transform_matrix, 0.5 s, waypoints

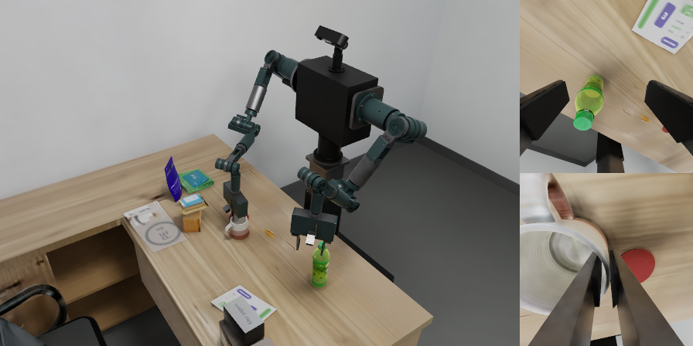R 471 -61 71, -1 -10 -99, -10 -99 10, 7. L 437 407 236, 4 -2 -100, 64 -77 4, 80. Camera 1261 1296 1383, -46 -68 -56, -83 56 0
right matrix: 0.995 -0.095 -0.012 0.471 -0.096 -0.990 -0.102 -0.061 -0.003 0.103 -0.995 0.071; gripper: 0.007
left matrix: 0.766 0.642 0.037 0.437 0.643 -0.765 -0.023 0.407 0.014 0.042 -0.999 0.236; gripper: 0.080

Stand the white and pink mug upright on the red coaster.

right matrix: 0.995 -0.095 -0.012 0.434 -0.096 -0.991 -0.099 -0.120 -0.002 0.099 -0.995 0.114; gripper: 0.000
left matrix: 0.766 0.642 0.037 0.437 0.643 -0.766 -0.023 0.406 0.013 0.041 -0.999 0.236
